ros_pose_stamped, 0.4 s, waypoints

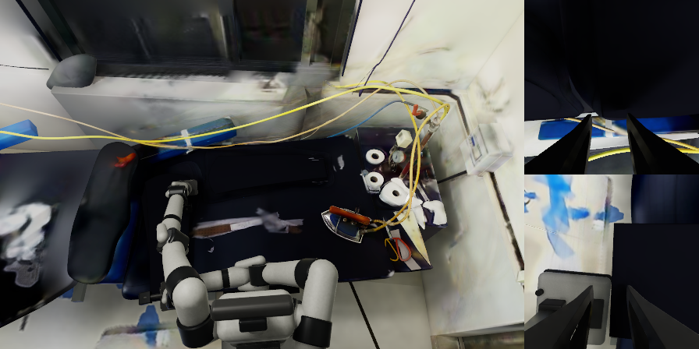R 130 357 92, 1 40 -92, 99 11 6, 34. L 632 303 90, 59 8 -81, -4 100 7, 35. Camera -97 -33 1386, 51 -1 -86, -7 -100 -2
right_pose: {position: {x: 0.1298, y: 0.3568, z: 0.0921}, orientation: {x: -0.649, y: -0.733, z: -0.156, w: 0.130}}
right_gripper: {position: 0.0335}
left_pose: {position: {x: 0.6324, y: 0.3031, z: 0.0904}, orientation: {x: -0.010, y: 0.950, z: 0.040, w: 0.309}}
left_gripper: {position: 0.0346}

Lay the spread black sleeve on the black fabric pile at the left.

right_pose: {position: {x: 0.1315, y: 0.3235, z: 0.1447}, orientation: {x: -0.646, y: -0.735, z: -0.159, w: 0.130}}
right_gripper: {position: 0.0348}
left_pose: {position: {x: 0.5971, y: 0.2897, z: 0.1424}, orientation: {x: -0.012, y: 0.952, z: 0.045, w: 0.302}}
